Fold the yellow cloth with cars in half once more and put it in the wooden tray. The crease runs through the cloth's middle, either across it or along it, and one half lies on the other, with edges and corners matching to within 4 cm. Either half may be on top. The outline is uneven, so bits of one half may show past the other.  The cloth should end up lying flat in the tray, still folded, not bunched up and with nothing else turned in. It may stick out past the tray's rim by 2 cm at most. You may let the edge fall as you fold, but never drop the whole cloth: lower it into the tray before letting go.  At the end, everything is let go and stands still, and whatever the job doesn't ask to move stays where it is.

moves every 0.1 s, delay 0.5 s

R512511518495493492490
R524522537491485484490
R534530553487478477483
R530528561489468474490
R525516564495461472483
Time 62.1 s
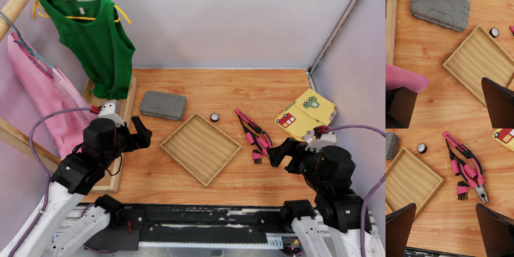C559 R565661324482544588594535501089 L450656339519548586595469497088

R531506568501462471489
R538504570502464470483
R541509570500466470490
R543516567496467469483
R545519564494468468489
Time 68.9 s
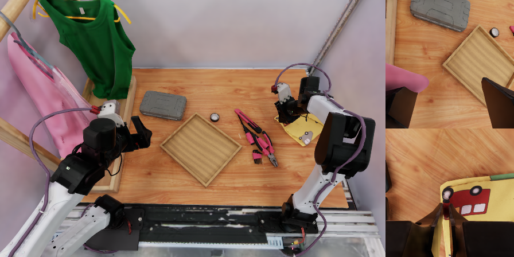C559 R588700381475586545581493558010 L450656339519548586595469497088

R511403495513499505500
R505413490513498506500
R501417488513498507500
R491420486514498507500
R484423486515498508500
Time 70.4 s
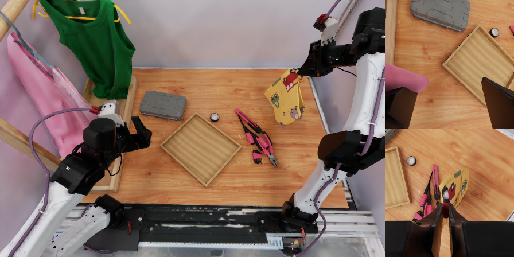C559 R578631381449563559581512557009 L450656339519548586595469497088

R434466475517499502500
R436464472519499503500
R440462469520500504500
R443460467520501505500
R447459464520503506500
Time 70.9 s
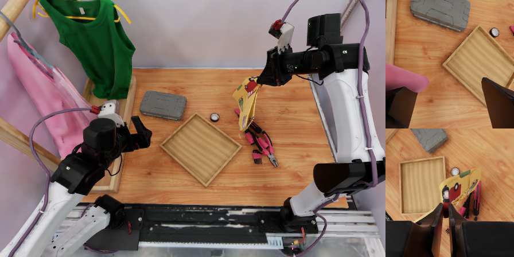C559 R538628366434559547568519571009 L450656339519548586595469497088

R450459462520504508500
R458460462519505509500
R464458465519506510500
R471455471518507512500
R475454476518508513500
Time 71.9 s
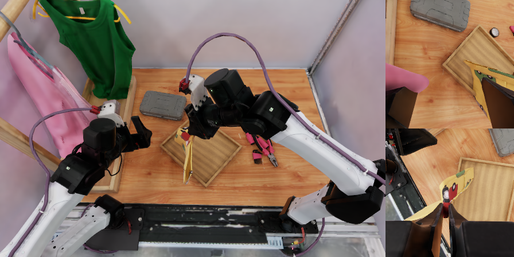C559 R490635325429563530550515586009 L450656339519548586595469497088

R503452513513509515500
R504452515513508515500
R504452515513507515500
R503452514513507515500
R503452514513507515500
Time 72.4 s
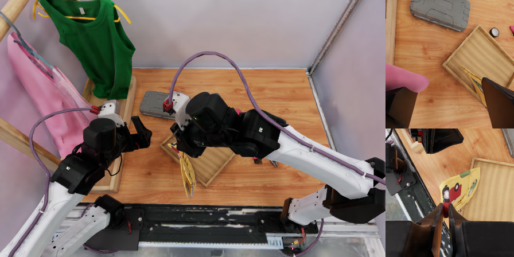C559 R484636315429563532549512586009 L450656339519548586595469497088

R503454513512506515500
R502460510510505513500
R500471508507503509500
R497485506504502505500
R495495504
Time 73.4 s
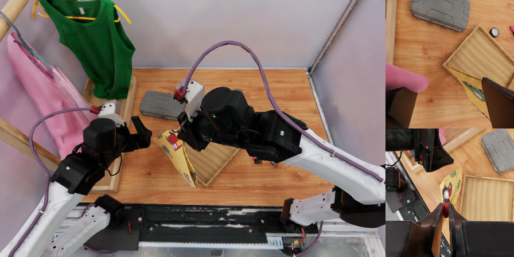C559 R485623318424549544554510583009 L450656339519548586595469497088

R499504499
R500502499
hold
hold
hold
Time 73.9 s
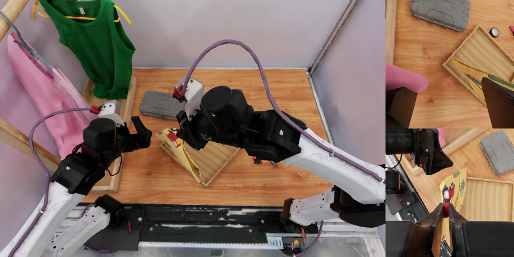C559 R485623318424548544555509583009 L450656339519548586595469497088

hold
hold
hold
hold
hold
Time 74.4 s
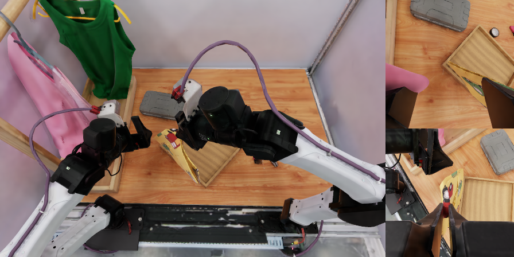C559 R484624319425549544555509583009 L450656339519548586595469497088

hold
hold
hold
hold
hold
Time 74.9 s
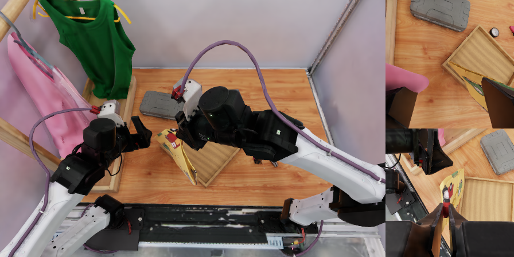C559 R484624319425549544554509583009 L450656339519548586595469497088

hold
hold
hold
R504515502498499498500
R507530504497499497500
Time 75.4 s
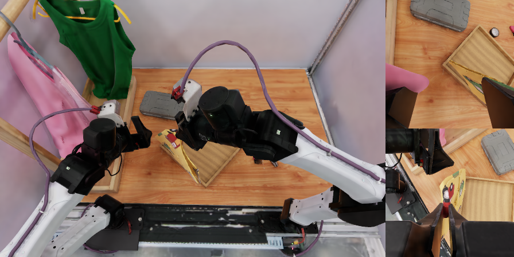C559 R484624318424549543554509584009 L450656339519548586595469497088

R511539509495498496500
R514539515493499496500
R514525530493499497500
R514516541492499498500
R514516549491499496500
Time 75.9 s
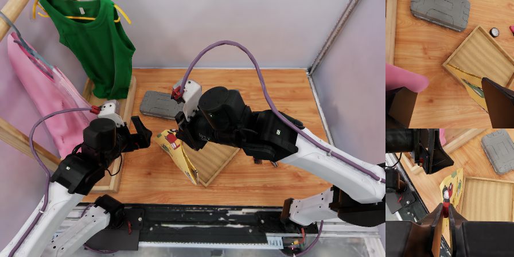C559 R484625318425550543554509584009 L450656339519548586595469497088

R512522553489498494500
R509528549486497493500
R508531544483496494500
R508532541482496494500
R508532539481497495500
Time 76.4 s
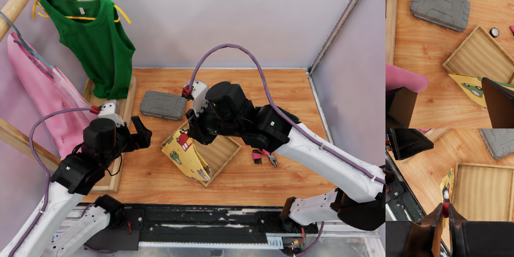C559 R492636329429558540557513581009 L450656339519548586595469497088

R510535538481498495500
R512537536481499496500
R515540534481500496500
R517541533480500497500
R519542530481500498500
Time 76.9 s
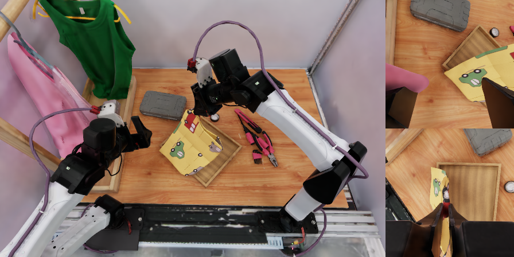C559 R496644352434568533560521577009 L450656339519548586595469497088

R520542528481500498500
R522543523483499499500
R522541520485498501500
R524541516486497502500
R525540515487497503500
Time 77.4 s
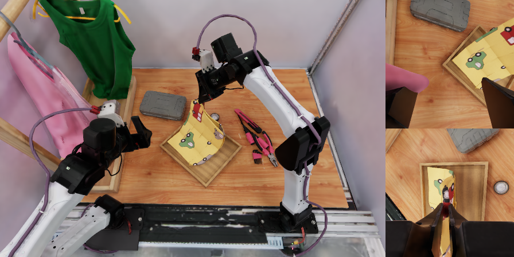C559 R500656371438575523564532570009 L450656339519548586595469497088

R517529507490497503500
R509521498491497502500
R502514489492497501500
R498510487492497501500
R497510488492497501500
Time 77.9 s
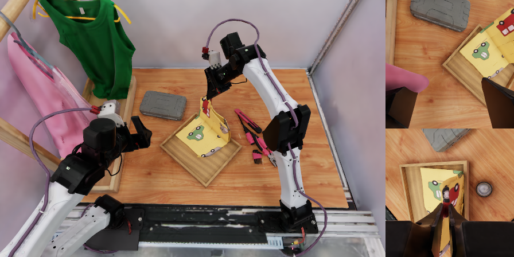C559 R509669385439578515565540565009 L450656339519548586595469497088

R497510488492498501500
R498509490493498500500
R499508492495499500500
R499505495497499500500
R499502498
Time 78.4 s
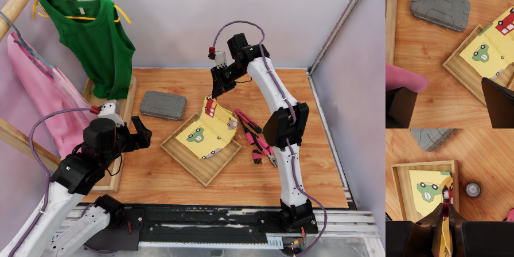C559 R513673389437577513565542564009 L450656339519548586595469497088

hold
hold
hold
hold
R489497487503500496500
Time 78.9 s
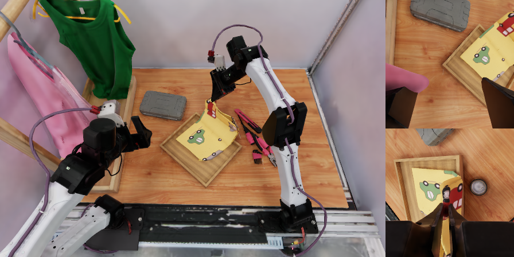C559 R513675386437577507563546562009 L450656339519548586595469497088

R477493474506501492500
R468489463509501489500
R463471466517502490500
R464467475524504492500
R470476482526507492500
R473494485525508491500
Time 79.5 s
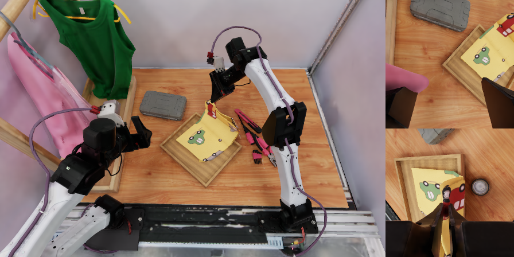C559 R511678384438578504563547562009 L450656339519548586595469497088

R474505490525509491500
R474511493524509492500
R475511496523509494500
R478509503522509498500
R480507506521510500500
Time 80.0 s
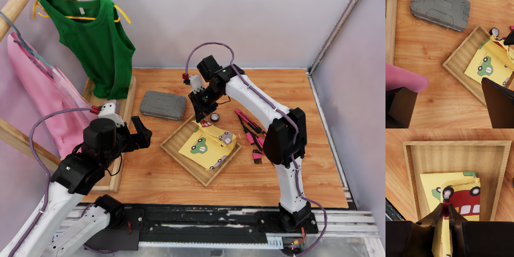C559 R496680362450586506563532570009 L450656339519548586595469497088

R483507510518510503500
R484506513516509505500
R482503512514508506500
R482501511512508506500
R480498508511508506500
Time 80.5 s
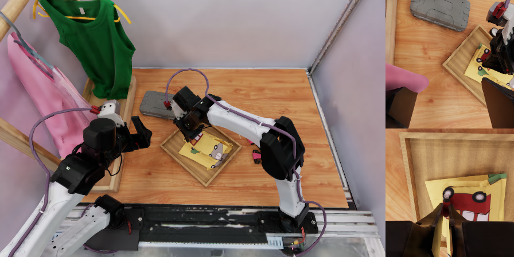C559 R487694349463591517565512575009 L450656339519548586595469497088

R480498505509507505500
R486497507508507504500
R491496511507507503500
R496497513506507502500
R499497515506507502500
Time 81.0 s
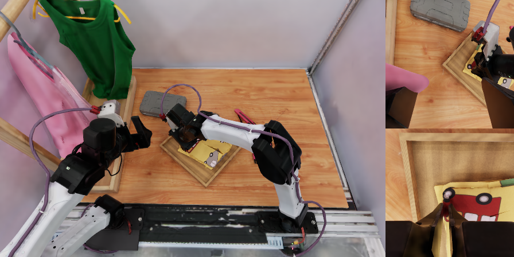C559 R482703345463590525566506575009 L450656339519548586595469497088

R499497514506507502500
R499497514506507502500
R499496513505506501500
R499496510504504501500
R500497507503502500500
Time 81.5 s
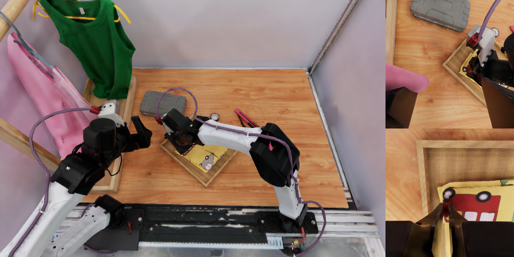C559 R478703343461588527566506575009 L450656339519548586595469497088

R499498504
R499498502
hold
hold
hold
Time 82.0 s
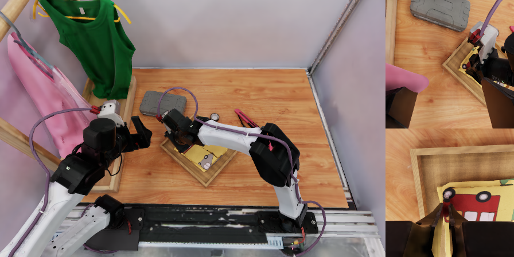C559 R478703346462586533570504572009 L450656339519548586595469497088

R499499500499500500523
R499499500499500500523
R499499500499500501519
hold
R500500498
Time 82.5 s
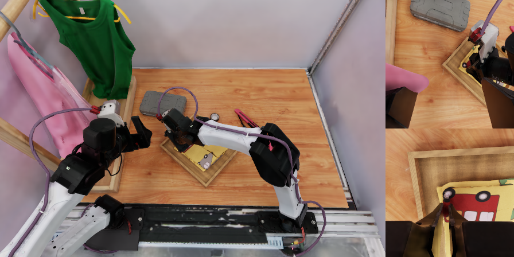C559 R478702347462586534570503571009 L450656339519548586595469497088

R500500498
R500500498
R500486498
R500472498
R500461498
